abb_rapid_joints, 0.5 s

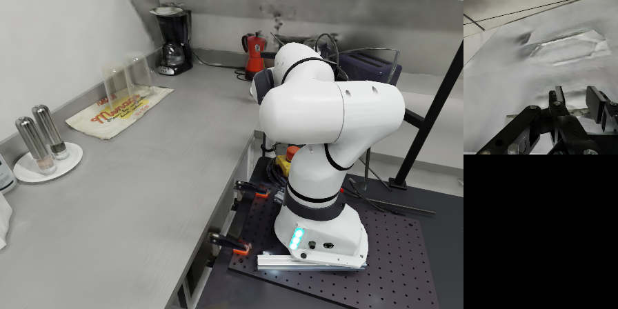R joints -66 90 -10 -96 37 198 8, 513 -20 -265, 28 -26 -92, 35 92 -16, 30. Camera -485 25 682, 74 25 -62, 32 -95 0
MoveAbsJ [-66.4,89.8,-10.3,-96.0,36.9,198.3,8.3], vmax, fine, tool0;
g_MoveTo 30.0;

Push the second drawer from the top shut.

MoveAbsJ [-65.5,80.0,-10.7,-102.4,43.3,181.4,9.5], vmax, fine, tool0;
